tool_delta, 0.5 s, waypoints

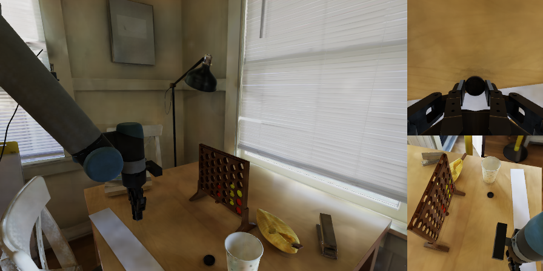R -222 409 593, 0 100 0, 59 0 -81, 29. Camera 466, 0 23 97, 100 -1 0

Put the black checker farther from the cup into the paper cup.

R567671434500500500471
